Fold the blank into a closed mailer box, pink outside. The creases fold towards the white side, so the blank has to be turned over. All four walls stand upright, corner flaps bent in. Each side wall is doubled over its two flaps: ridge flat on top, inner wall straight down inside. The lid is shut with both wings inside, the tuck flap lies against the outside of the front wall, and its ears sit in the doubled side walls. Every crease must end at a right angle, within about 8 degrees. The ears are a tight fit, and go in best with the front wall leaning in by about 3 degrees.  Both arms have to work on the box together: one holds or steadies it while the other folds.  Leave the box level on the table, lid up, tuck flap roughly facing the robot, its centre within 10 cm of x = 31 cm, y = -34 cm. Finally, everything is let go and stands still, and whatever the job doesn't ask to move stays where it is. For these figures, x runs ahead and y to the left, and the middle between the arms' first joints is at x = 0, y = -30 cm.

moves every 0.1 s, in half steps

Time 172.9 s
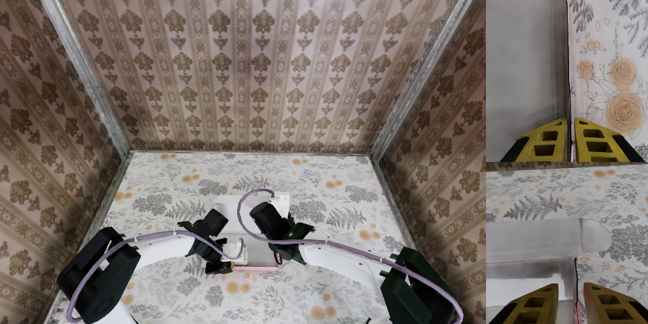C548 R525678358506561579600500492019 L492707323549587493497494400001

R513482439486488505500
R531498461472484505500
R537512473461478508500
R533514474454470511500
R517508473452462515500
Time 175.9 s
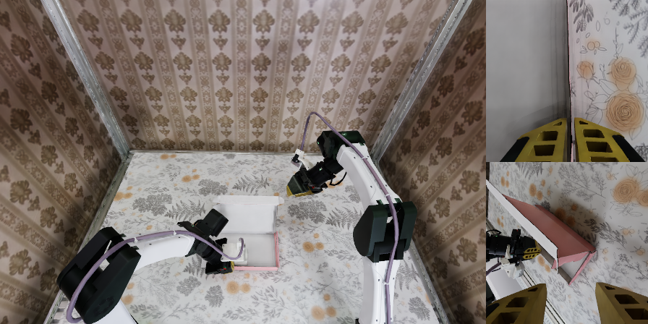C548 R538666367438578490569560540039 L492707323549587494497494400001

R487500468474500511500
R489500471477500509500
R493496473482500506500
R499496474484500502500
R501496474484500499500
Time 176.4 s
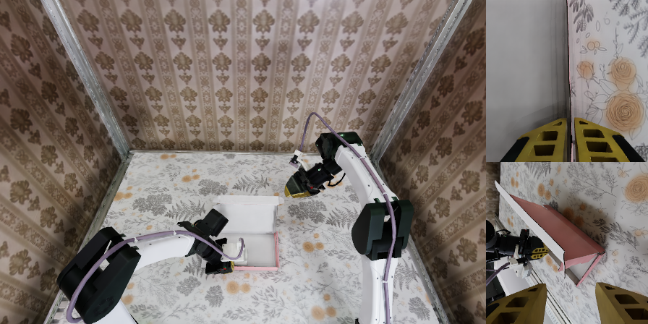C548 R536667367433573487565566537039 L492707323549587494497494400001

R503496473484500499500
R504498475486500498500
R504498475486500498500
R504498475486500498500
R506498474486500498500
R506498474485500496500
R504498475486500498500
R504498475486500498500
R504498475486500498500
R504498475485500496500
R504498475486500498500
R504498475486500498500
R504498475486500498500
R504498475486500498500
R501502467491510501500
R496504461497520507500
R494502460508528511500
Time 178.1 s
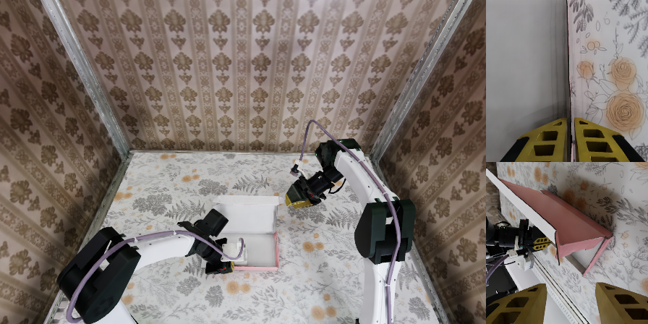C548 R536671357434571477567570523039 L492707323549587494497494400001

R484480502539536516500
R475472550556528516500
R469476577555520515500
R466488586548512512500
R468498575541508510500
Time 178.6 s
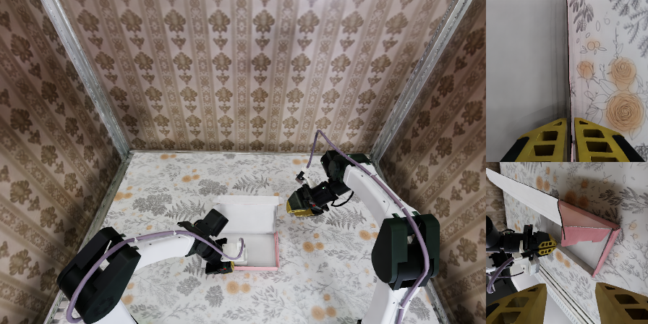C548 R536670354430571490569570518039 L492707323549587494497494400001

R467500563537504508500
R466498562536502509500
R469498559536502509500
R473498559536502509500
R476496556533502508500
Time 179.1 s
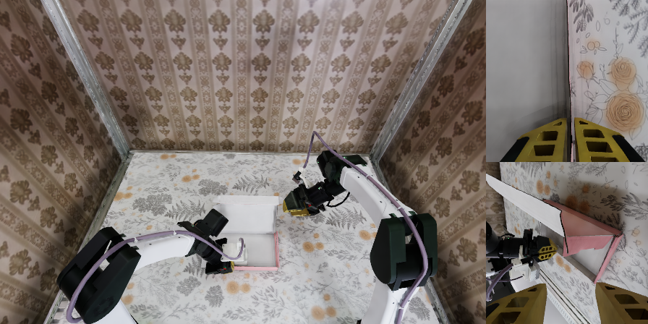C548 R534671355430571492569570518039 L492707323549587494497494400001

R478494555533502508500
R480494554533500508500
R479494552533500508500
R480494554533500508500
R481494553533500508500
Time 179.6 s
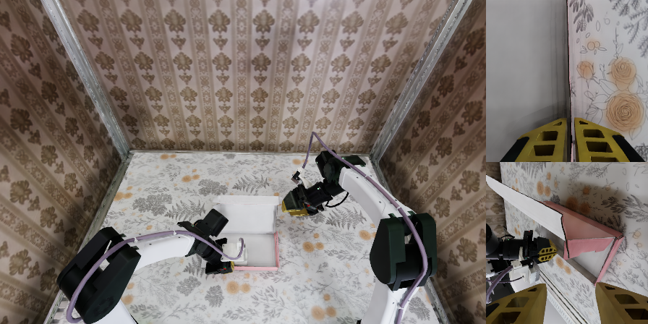C548 R533672355430571492569570519039 L492707323549587494497494400001

R485492551532500507500
R489488550532502507500
R491486546529500506500
R492486540526500506500
R495484533524500502500
